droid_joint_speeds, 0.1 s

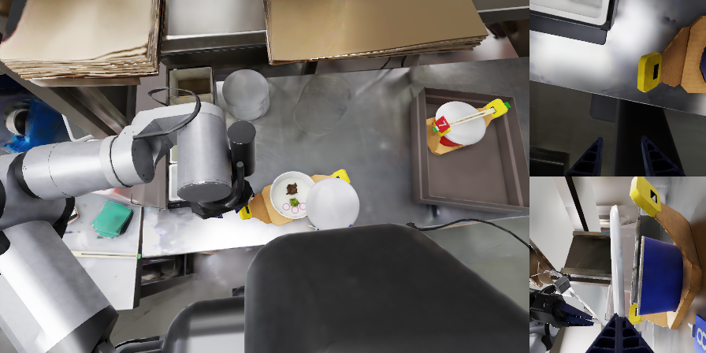R joints 32 -56 31 -97 -13 -67 6, 187 -206 130, 78 61 13, 13 5 -99, 2. L joints -94 60 -63 -123 107 95 -12, 245 105 232, -8 3 -100, 23 -97 -5, 33. Camera 136 33 819, 30 -3 -95, -11 -99 0

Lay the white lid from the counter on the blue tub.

[-0.49, -0.39, 0.17, -0.55, 0.10, 0.90, 0.49, 1.00, 0.43, 0.95, 0.08, -0.46, -0.02, -0.19, 0.11, 0.67]
